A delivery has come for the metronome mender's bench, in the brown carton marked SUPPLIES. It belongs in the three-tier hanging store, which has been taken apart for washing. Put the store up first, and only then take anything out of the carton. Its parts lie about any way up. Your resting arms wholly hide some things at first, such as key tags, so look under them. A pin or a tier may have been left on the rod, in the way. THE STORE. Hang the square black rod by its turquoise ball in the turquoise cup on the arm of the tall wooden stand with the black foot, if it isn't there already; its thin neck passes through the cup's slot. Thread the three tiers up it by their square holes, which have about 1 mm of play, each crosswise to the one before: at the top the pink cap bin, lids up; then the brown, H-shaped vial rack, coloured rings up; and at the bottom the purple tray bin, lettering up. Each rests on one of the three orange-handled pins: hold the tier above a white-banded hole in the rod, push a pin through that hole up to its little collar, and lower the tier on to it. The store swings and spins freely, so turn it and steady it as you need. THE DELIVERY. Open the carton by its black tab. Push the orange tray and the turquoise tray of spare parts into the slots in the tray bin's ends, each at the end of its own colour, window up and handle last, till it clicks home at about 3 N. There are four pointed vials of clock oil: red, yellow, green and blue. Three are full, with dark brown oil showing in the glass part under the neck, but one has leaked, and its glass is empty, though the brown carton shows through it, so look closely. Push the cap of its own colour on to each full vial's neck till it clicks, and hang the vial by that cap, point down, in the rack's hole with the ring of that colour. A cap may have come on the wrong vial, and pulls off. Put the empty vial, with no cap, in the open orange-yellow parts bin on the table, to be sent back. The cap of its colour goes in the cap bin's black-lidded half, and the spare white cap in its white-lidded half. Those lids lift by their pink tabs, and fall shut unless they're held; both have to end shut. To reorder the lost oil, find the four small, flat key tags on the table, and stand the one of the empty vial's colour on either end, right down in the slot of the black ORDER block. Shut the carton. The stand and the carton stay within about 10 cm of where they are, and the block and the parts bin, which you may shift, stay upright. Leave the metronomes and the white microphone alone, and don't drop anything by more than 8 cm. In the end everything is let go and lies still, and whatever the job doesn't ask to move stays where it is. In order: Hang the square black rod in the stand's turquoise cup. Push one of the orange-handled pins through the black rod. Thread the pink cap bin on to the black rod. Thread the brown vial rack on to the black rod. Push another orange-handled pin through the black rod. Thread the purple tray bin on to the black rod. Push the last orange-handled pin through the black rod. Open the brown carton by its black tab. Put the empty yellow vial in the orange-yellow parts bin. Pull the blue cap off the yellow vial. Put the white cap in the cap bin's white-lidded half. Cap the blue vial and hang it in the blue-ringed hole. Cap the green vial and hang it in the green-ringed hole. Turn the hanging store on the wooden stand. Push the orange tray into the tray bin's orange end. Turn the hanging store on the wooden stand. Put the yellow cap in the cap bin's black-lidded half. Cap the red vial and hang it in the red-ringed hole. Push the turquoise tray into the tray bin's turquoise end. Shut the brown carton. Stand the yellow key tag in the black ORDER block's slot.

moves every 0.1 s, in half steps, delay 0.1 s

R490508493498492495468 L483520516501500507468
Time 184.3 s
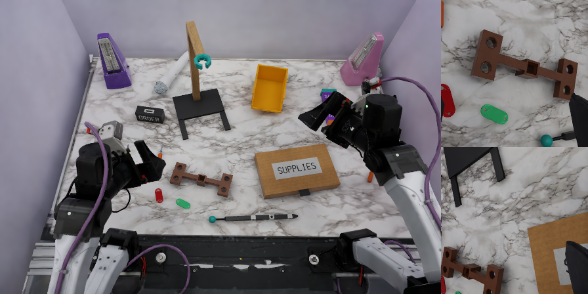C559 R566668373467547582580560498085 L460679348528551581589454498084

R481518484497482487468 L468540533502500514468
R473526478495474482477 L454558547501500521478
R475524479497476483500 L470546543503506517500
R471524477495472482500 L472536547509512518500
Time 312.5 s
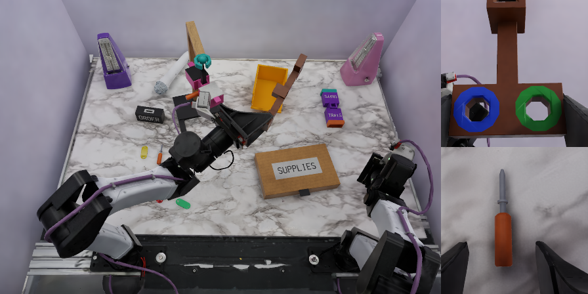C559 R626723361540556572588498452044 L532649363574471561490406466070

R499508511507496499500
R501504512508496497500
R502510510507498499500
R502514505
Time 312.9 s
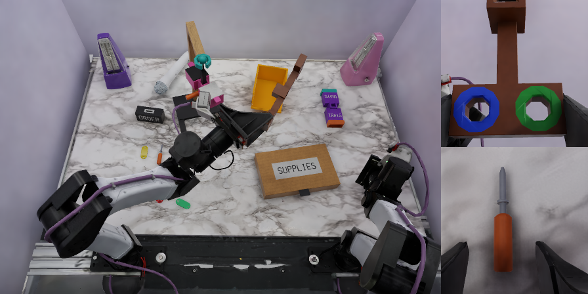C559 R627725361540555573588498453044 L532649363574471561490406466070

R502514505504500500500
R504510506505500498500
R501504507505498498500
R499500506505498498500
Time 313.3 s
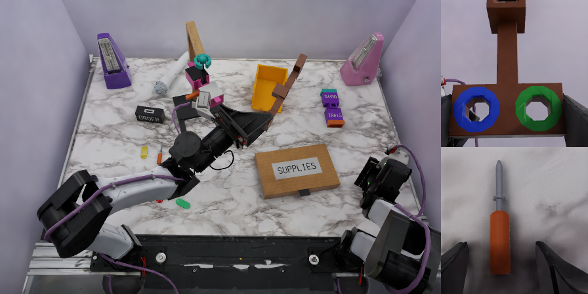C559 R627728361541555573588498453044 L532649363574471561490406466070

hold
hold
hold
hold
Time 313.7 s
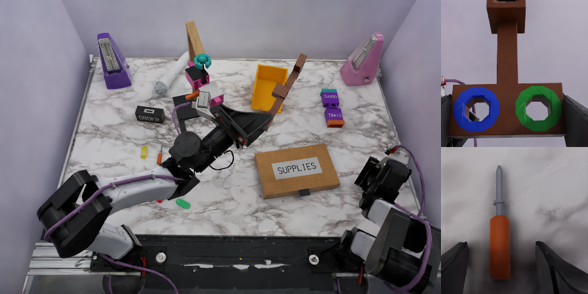C559 R627728362541554574588498453044 L532649363574471561490406466070

hold
hold
hold
R497500501502498501462
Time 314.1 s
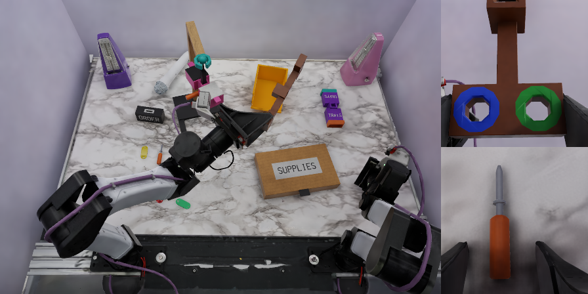C559 R627728362541553574588498453044 L532649363574471561490406466070

R497500501502500501462
R498500499500500500474
R498502499499500502494
R499502497499500502494
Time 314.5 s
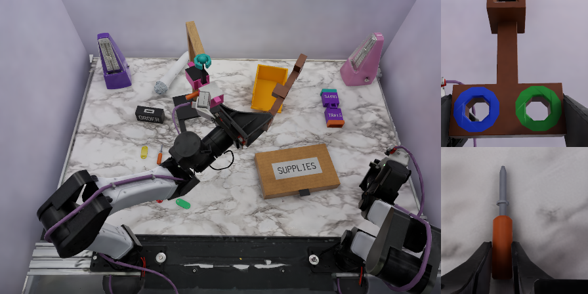C559 R627728362541553574588498453012 L532649363574471561490406466070

R499500497499500502495
R498502499
hold
hold
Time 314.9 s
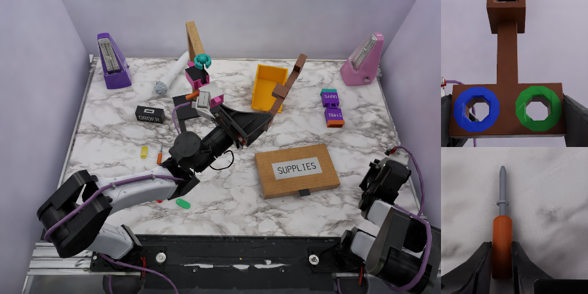C559 R627728362541553574588498453012 L532649363574471561490406466070

hold
R499472502 L485520504505502512490
R501442503502500501490 L472540506513502522490
R504422506 L463554506517504529490
R482414513505498507490 L455578505522504538490
R457428510503494517490 L455594500522508545490
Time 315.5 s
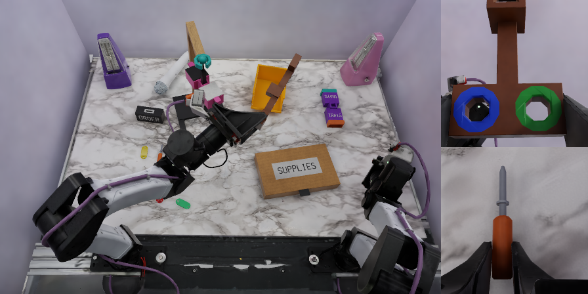C559 R627720362541550576588499453012 L528651364575472560496408462070

R448458501498494521490 L465586494520510541490
R431468499499492529490 L470580494522510540490
R421472501501492534490 L472574493523512538490
R415468505505490536490 L470574496523510538490
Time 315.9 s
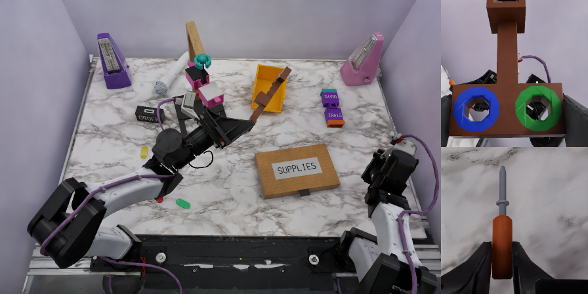C559 R620713363534553578590506457012 L521660366580479557510412453070

R410458506506490537490 L466582501521508539490
R411454507508492538490 L465588503521508539490
R413454508508492538490 L468588502519510538490
R413454508507492539490 L466590505521510539490
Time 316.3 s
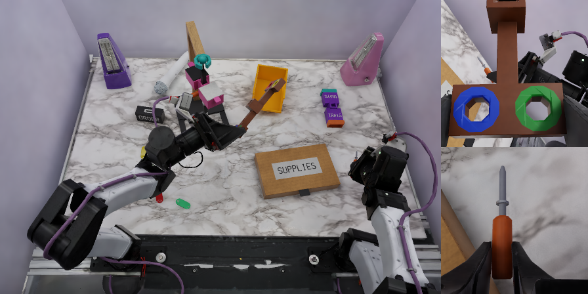C559 R607710363519556581591521464012 L516668368583486554522420445070

R412452510509494540490 L466594505521510539490
R417452510508494538490 L469596505519510538490
R417444514513496538490 L468602506518510540490
R419438520515498537490 L465600507518510540490
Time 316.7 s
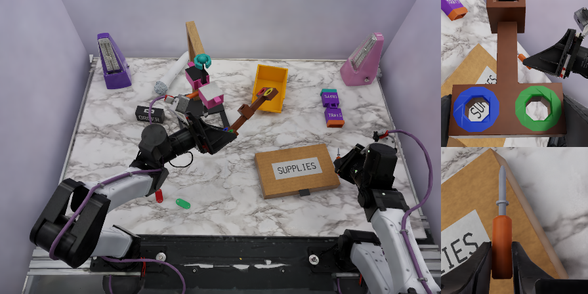C559 R593706364504557582588537471012 L511676370586493551532431436070

R424436523516498535490 L465596507517508538490
R423436524515498537490 L463600506516508539490
R425436525515500537490 L463602506516508539490
R425436530515500537490 L463600506514508538490
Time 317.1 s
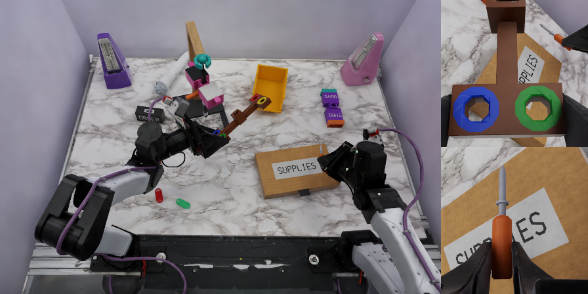C559 R580703364489554583583552477012 L506684372587500550541444428070

R420430531519500538490 L463602506514508538490
R419426533521500539490 L462602505514510538490
R420422534521500539490 L462600504515510537490
R416430534520500541490 L460602505516510539490
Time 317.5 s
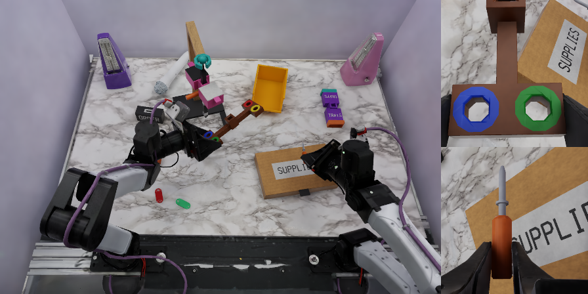C559 R567700364475552582575564482012 L500693376587509549548459423070

R413440535517500542490 L458604504518510540490
R423448533517500538490 L464596500515510537490
R421450537517500538490 L463594502516510535490
R420452540518500540490 L462594504516510535490
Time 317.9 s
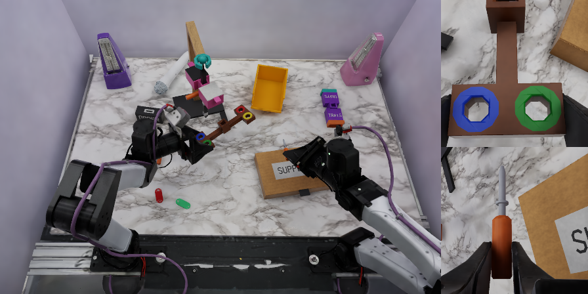C559 R553697366463546581565575487012 L495703379585517550553476419070

R424458540517500538490 L463586502513510531490
R420466540517498538490 L463576511513510529490
R420468545519498538490 L466560519513510524490
R420470543519496538490 L470548525512510521490
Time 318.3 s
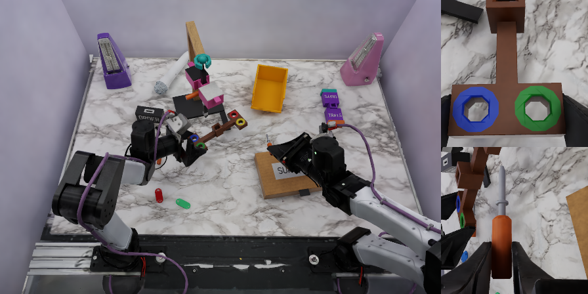C559 R542697369454539580555583491012 L489711383582524552555491417070

R421470550519496538490 L472536533508510515490
R421460557522496540490 L475528532504510509490
R420454558525496539490 L475528528500510504490
R430442550525496535490 L482530513496510503490
